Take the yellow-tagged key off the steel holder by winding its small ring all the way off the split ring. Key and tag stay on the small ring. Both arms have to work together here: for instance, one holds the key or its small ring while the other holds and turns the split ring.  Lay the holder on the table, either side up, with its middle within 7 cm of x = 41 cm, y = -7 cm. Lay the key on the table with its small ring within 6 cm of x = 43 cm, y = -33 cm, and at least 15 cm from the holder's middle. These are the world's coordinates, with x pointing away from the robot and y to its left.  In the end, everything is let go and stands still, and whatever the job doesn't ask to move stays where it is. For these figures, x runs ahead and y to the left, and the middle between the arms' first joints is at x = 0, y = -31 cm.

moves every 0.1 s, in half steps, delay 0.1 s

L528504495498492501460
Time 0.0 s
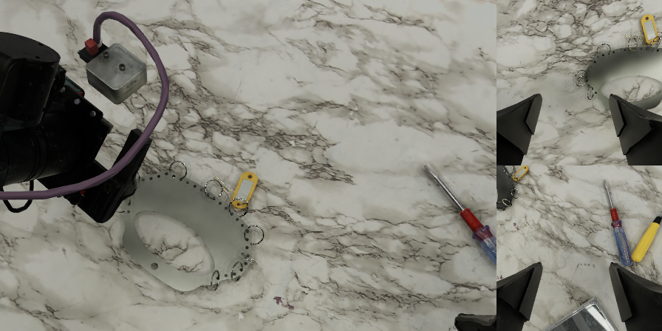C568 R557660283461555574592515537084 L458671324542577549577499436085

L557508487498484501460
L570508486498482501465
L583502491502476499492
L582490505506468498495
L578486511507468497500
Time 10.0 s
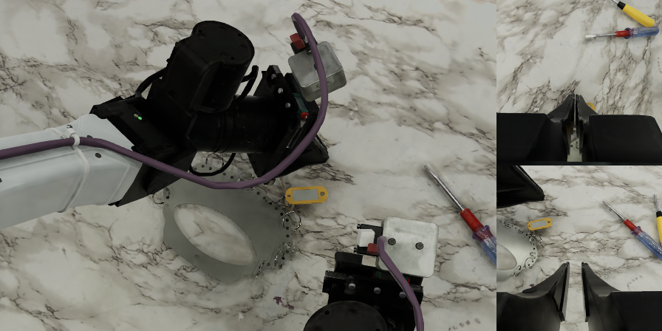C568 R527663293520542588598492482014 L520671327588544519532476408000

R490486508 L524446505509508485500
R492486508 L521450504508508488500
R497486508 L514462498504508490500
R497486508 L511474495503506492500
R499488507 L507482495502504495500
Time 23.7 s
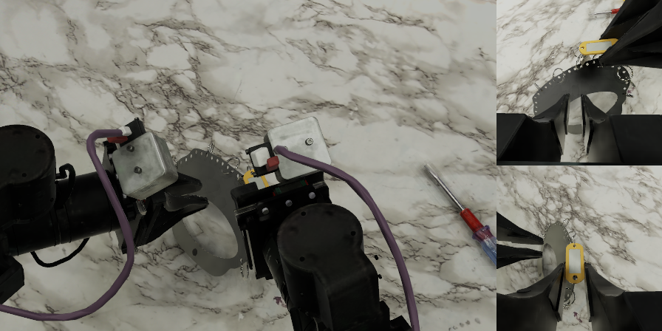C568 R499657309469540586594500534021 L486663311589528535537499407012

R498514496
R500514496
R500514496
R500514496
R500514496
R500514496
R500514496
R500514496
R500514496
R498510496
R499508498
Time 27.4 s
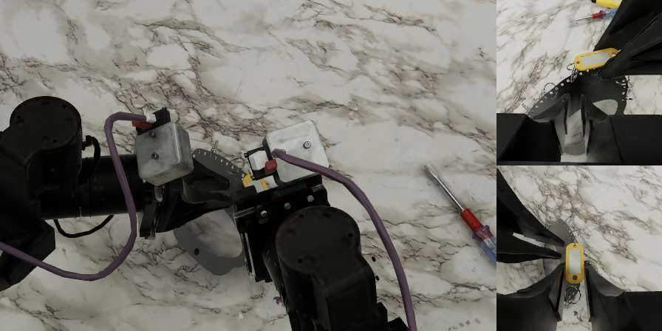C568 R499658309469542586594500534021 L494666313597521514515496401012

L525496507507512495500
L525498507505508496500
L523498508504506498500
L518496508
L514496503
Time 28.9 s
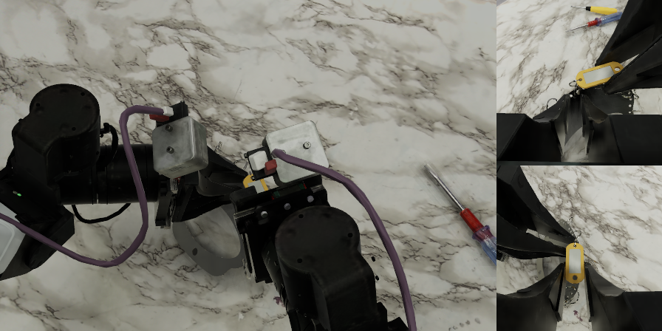C568 R499659309469542585594500534021 L498666314598519511512498401012

L498502501500500500488
L498502501500500500494
hold
hold
hold
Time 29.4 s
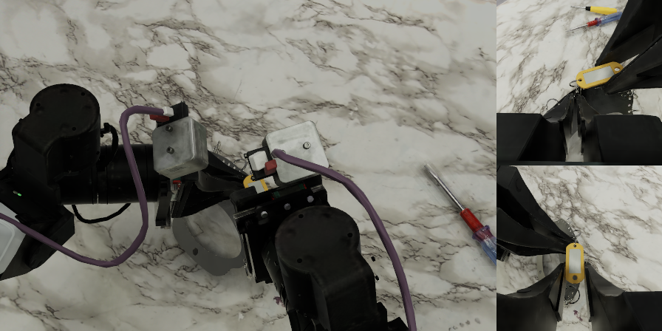C568 R499659309469542585594500534021 L498666314598519511511498401003

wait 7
R500502496
R500506489
R500508485
R501514482
R503516481
R506514482
R506514484
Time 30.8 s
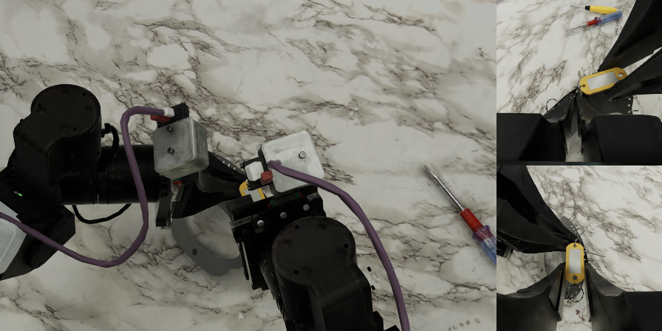C568 R498660307468541585594500535021 L498666314598519511511498401003

R508516484
R509514485
R510512487
R511510489
R511510489
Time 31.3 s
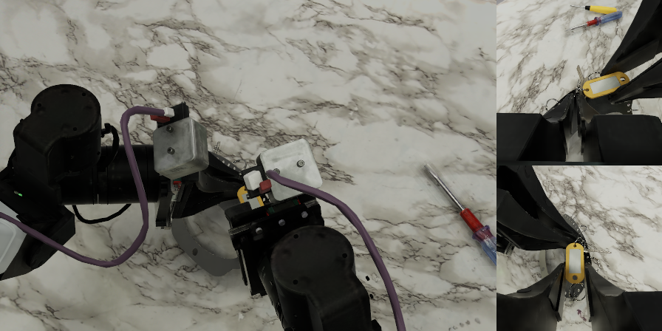C568 R498662306468540586594500535020 L498666314598519510511498401003

R509508490
R510506492
R507506495
R505506496
R503506497
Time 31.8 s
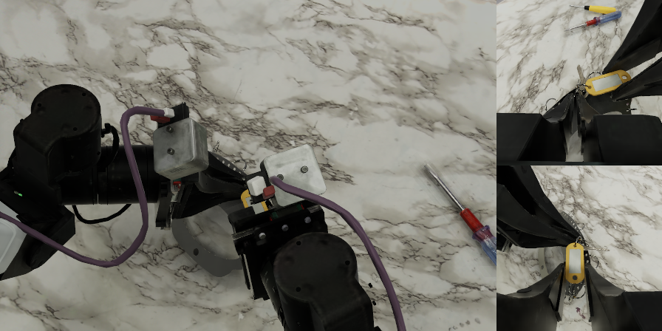C568 R499662306469540586594500534020 L498666314598519510511498401003

R503506497
R503506497
R503506497
R501506497
R501506497
R501506497
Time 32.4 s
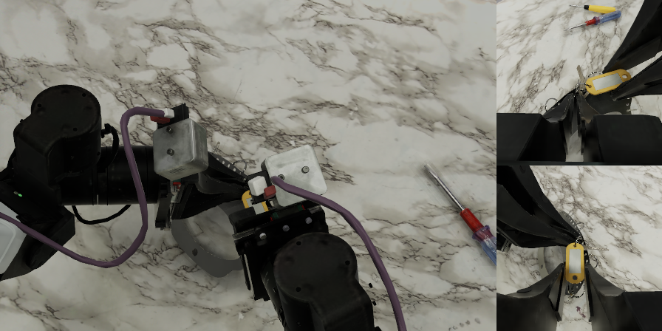C568 R499662305469541586594500534020 L498667314598519510511497401003

R502504499
R502504499
R502504499
R502504499
hold
R499504498
R499504498
R499504498
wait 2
L500496500501500513498
L500496500503500527498
L501492502505498539498
L504490505506500545498
L502492506507500547498
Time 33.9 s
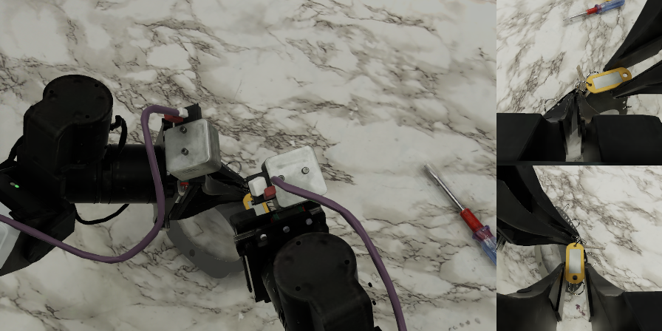C568 R500662305470542586594500534020 L497667313594533511512499401003

L500496506506500534498
R496502500 L497498503505500522498
R496502500 L497496503505500511498
R494500500 L499496503502500506498
R494498500 L504492505
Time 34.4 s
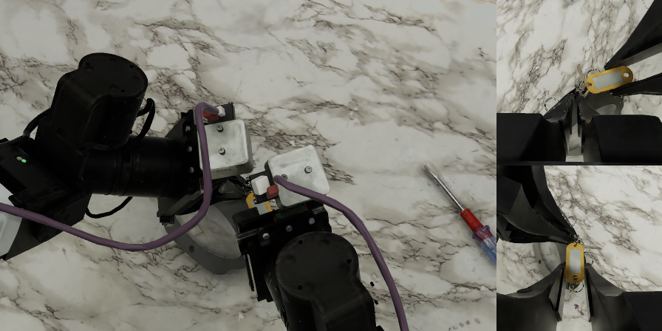C568 R500662305470542586594500533020 L497667313588546511511503401003

R494498502 L504492505
R494498502 L506490504
R494498502 L504492505
R496498502 L504492505
R496498502 L504494505
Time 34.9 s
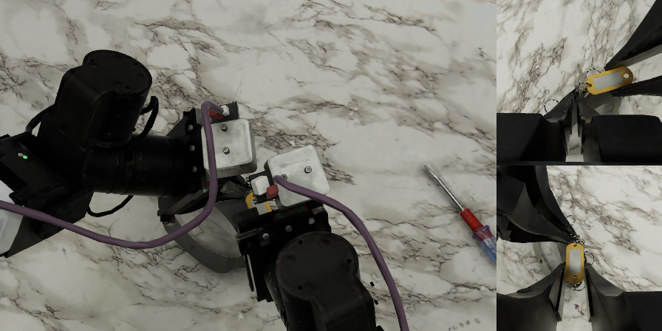C568 R500662305470542586594500533020 L497666314587548511511503401003

L503494503
L503496503
L503496503
L503496503
L503496501
L503498501
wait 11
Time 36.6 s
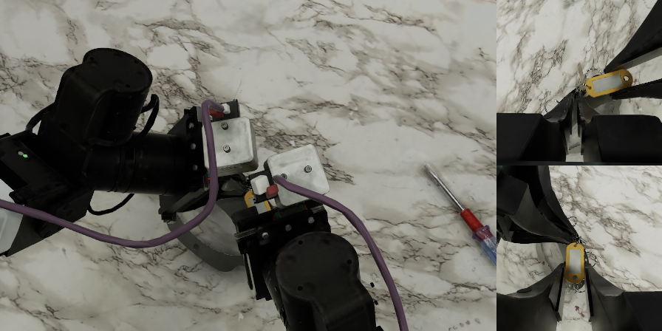C568 R500662306470541586594500533020 L498666314588547511511503401003

R497504499505504496490
R497504497510508494490
R497506497516514491490
R498506496520518490490
R501508497522520491490 L496500502501500513498
R503508497522520491490 L497498503502502525498
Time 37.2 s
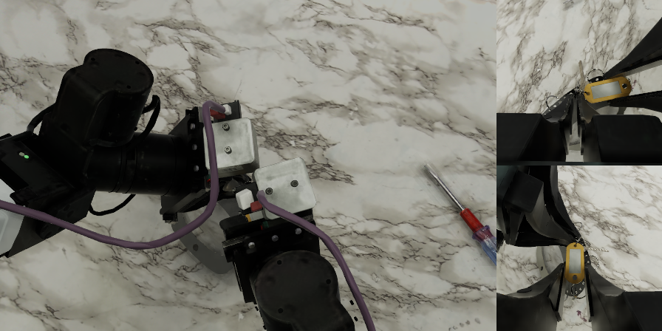C568 R498662306477534591596494527020 L498666314588547511511504401003

R504506498522520491490 L499496503503502538498
R506506498521520489490 L499496503503502544498
R504510494513514490490 L494506500502500547498
R502518490505508491490 L490512496501500549498
R500518489500502494490 L487514495503500549498
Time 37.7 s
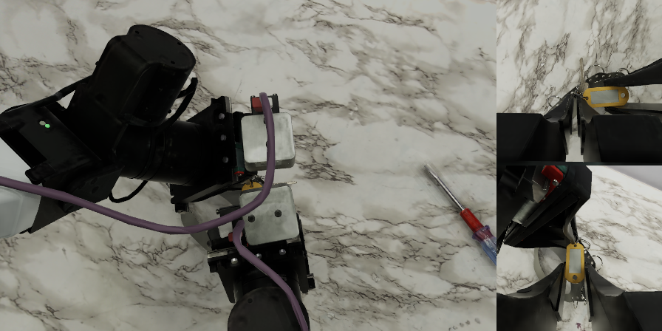C568 R499661307489522597598487515020 L499664315575565512509508401003

R498516490 L488510496503502549498
R495518489497498497490 L487512495501502549498
R493518488495496498490 L486512493501502549498
R491518489495494498490 L486512493501502549498
R489514489495494498490 L487508495503502549498
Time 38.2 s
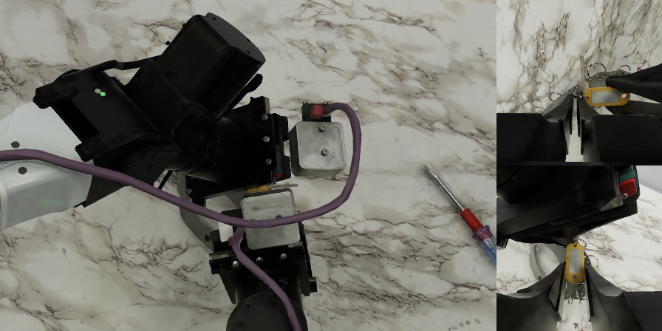C568 R500662306491521597598486512020 L499664315555582514507512401003

R490512491497494497490 L487506495502502536498
R489508494497494499490 L488504496501502523498
R490506496 L490502498501502513498
R493502499 L494498500500502506498
L502496504
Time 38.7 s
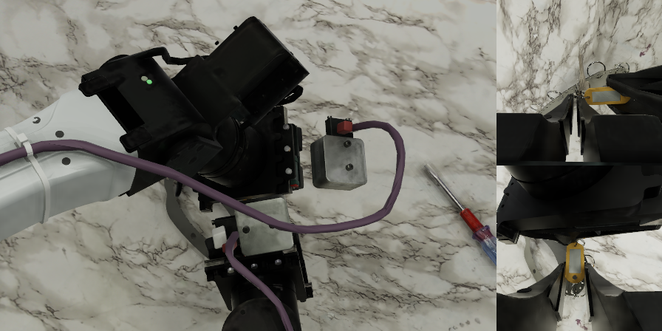C568 R498663305489522597598485514020 L497665314542590514505513401003

L503496503
L505496502
L505496502
L506496504
L508496503
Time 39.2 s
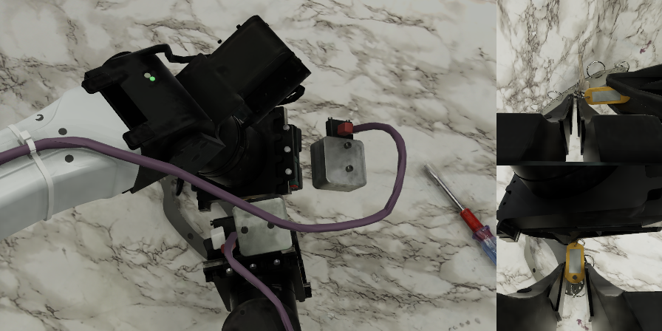C568 R498663305488523597598486515020 L497665314540590513503513401003

L506496504
L505496502
L503496503
L505496502
R507494501 L505496502
R512488502 L505496502
R516482506 L505496502
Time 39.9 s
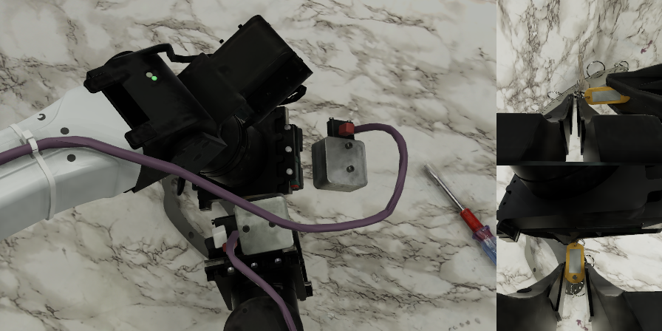C568 R498663305487523597598486516020 L497665314540591514503514401003

R520478511 L504496500
R521476513 L504496500
R520476516
R516476513502506499490
R514478512502508499490 L496500495
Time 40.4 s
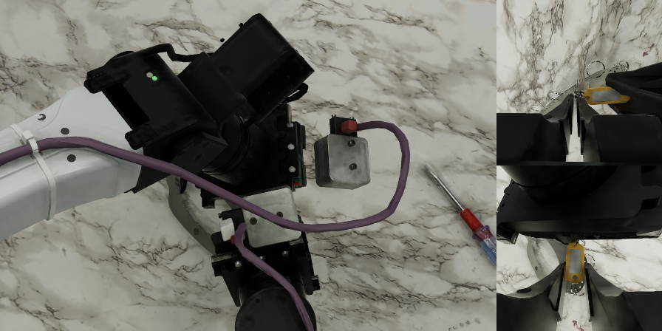C568 R499662306485524596597485518021 L498664315542590515504515401003

R513480510502508499490 L495502493496500502514
R513480510503508501490 L495502493496500502511
R513478510504508500490 L497502493496500502510
R515466515510510504490 L490508491
R516460517513512505490 L483512490494500507500
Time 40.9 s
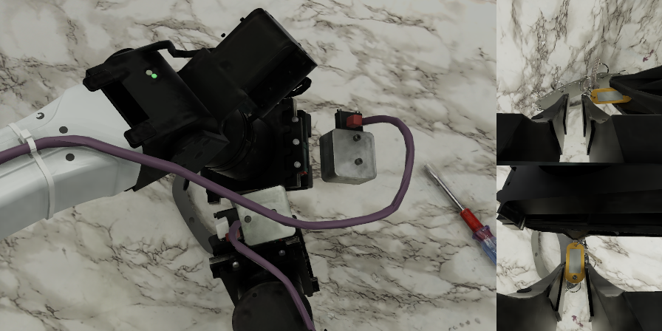C568 R498666305483531594596484523021 L502661317547587518504518402014

R517452521516514506490 L471522482492500512500
R517452521516514506490 L465524478488500498500
R516452522516512506490 L463520479486502482500
R512456519514510507490 L466514480488504466500
R510464513511508506490 L484494494492506449500
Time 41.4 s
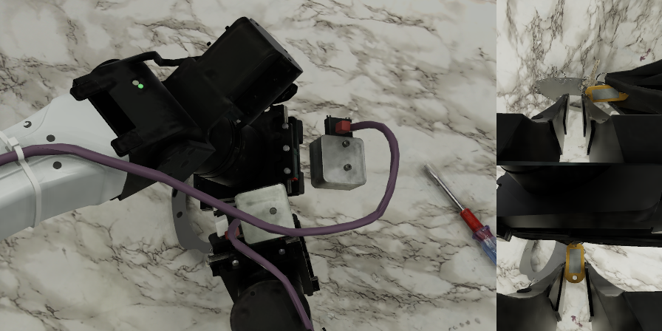C568 R499663306486527595597484518020 L496665314552584514506513401014

R506472508509504505490 L502492495493508442500
R503484503505502502490 L516496496494510440500
L520500496492512440500
R502506499 L519500494492512438500
R501510497 L521494493493510436500
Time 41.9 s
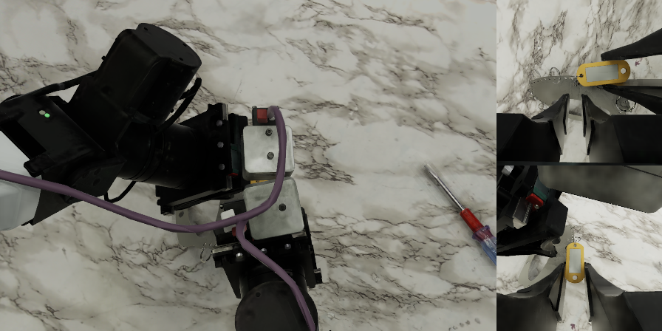C568 R500659307488522597598485516020 L494667314577564510507507400014

R499510498 L519490494495510435500
R499510498 L521484493495510435500
R498510496 L522478495496510434500
R498510496 L519480494496512434500
R498508496 L517488493495512435500
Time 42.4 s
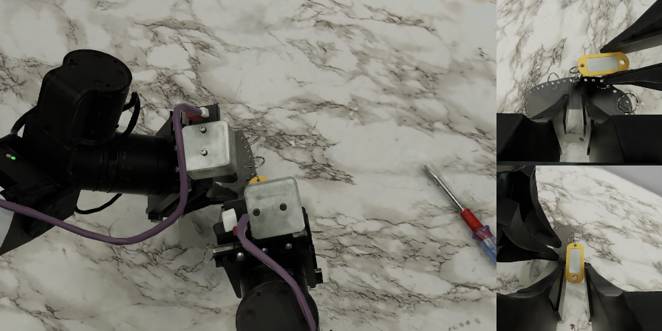C568 R500659307488522597598485516020 L496667314594532507507503400014

R498508496 L512496493492512438500
R498508496 L509492490494512438500
R499508498 L507480491498510453500
R499508498 L504474488500508468500
R499506498 L502472488501506482500
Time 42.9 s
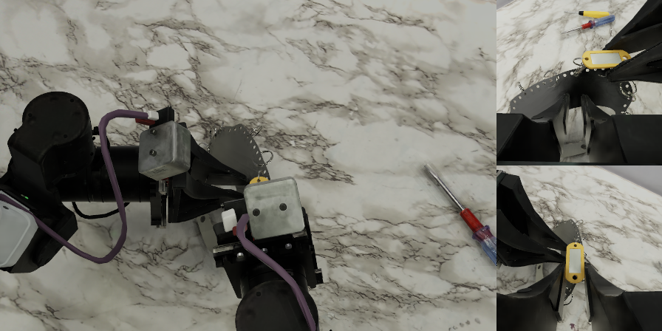C568 R500659307488523597598485516020 L498667315600505503503499400014

R499506498 L498486490500504489500
R499506498 L494506492
R499506498 L492514492492500501500
R499506498 L492522492491500504500
R499506498 L494522496492498506500
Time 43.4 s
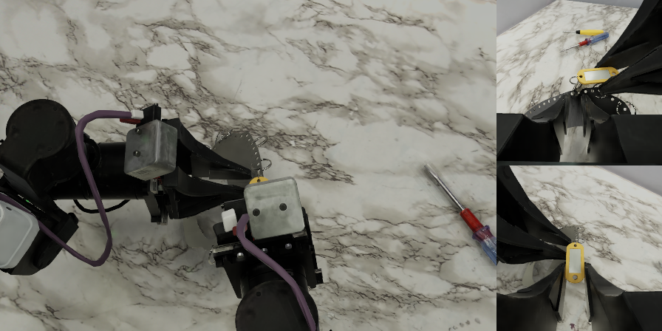C568 R500659307488523597598485516020 L498664313600501501501499400014

R502506499 L496516500495498504500
R502506499 L498510501
R502506499 L499508503
R499506498 L499506503
R499506498 L499506503
R499506498 L501504502
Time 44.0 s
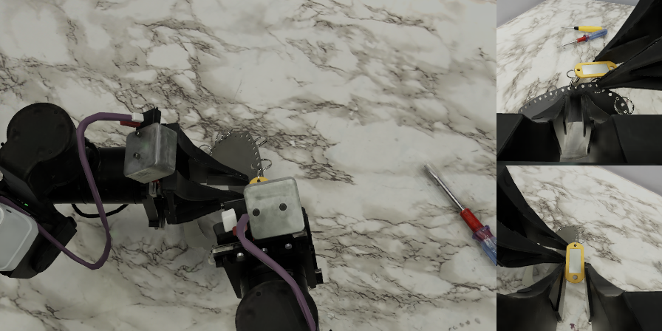C568 R500659307488523597598485516020 L497665313600502501501498400014

R502504499
R502504499
R502504499
hold
hold
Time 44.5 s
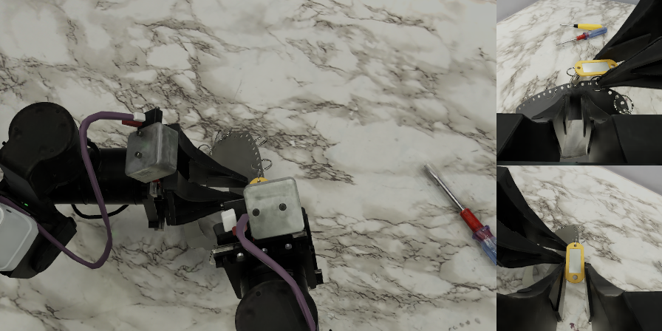C568 R500659307488523597598485516020 L497666313600503501501497400014

hold
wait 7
R502500510 L499496509
R506500519499502498490 L501494519500500504500
R508500529501504497490 L503492527
R509496537500506496490 L505488533500502506500
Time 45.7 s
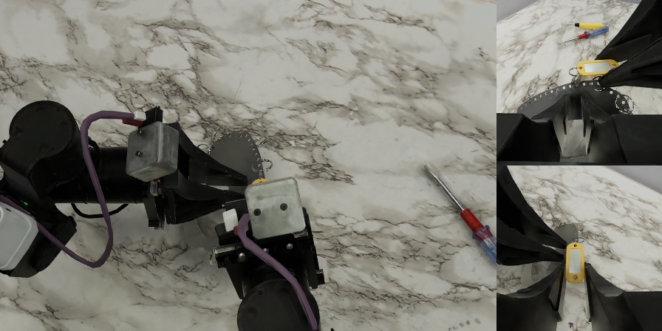C568 R502661308489525596597484515020 L497667315600504502503496400014

R504488542503504497490 L502486532502502506500
R503480544506504498490 L502488530
R501478543506504498490 L500488526502502504500
R499482544505504496490 L502486525
R497482545505504496490 L502488525502502499500
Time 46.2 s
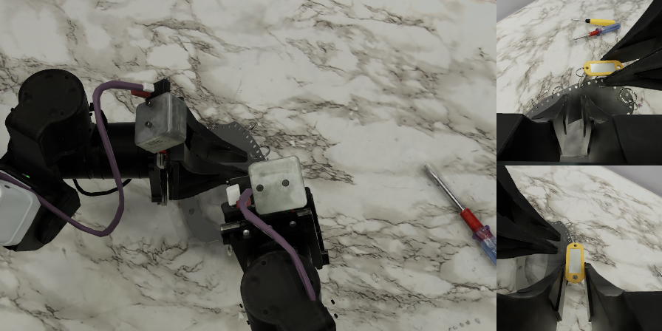C568 R503662314492525597597481513020 L497666321600508505505497400014

R499482544505506496490 L502488525502500499500
R499484544503506497490 L502494525
R496484543503506497490 L503500527499500498500
R497484540503506497490 L503506527498498496500
R498484538503508497490 L502506525500498494500
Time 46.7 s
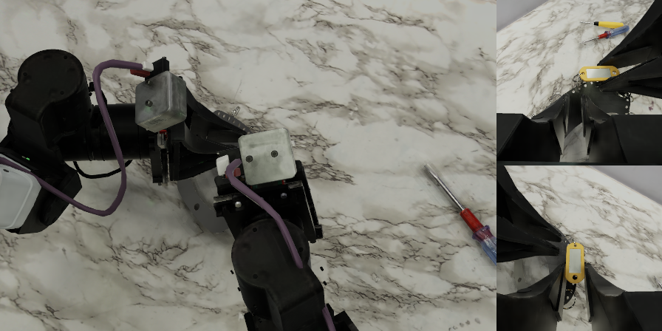C568 R501662321493524597597478512020 L497666327599508508508497400014

R500484532503508497490 L503500523501498493500
R502484532503508497490 L506488524502498490500
R502484530503508497490 L506482526504498490500
R502484532503508497490 L506482526504496490500
R503484527503508497490 L505486522505498491500
